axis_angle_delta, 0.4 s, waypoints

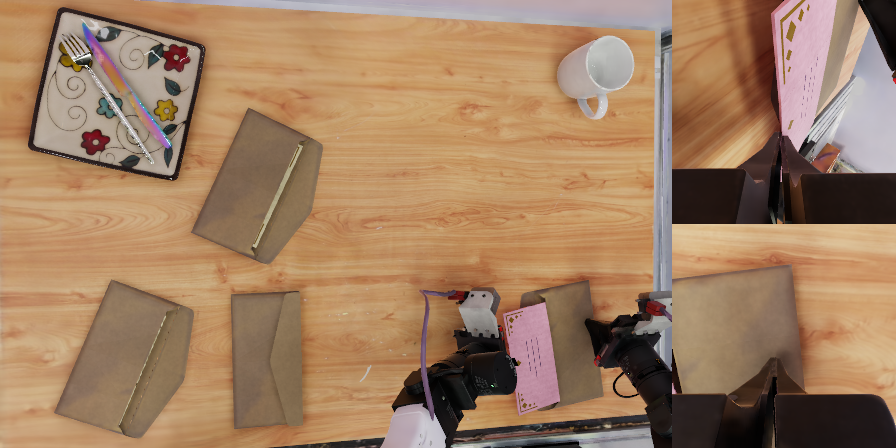R 257 -410 28, 61 3 -79, 5 -100 0, 0. L 194 -246 36, 12 -80 -59, 10 -58 81, 1. Camera 448 204 857, -2 -18 -98, 1 -98 18

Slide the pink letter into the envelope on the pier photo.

right position: -1.1 0.3 -1.1; rotation: 0.20 0.97 -0.15 2.6
left position: -0.1 0.1 -0.8; rotation: 0.84 0.45 -0.30 0.8; gripper: 0.0
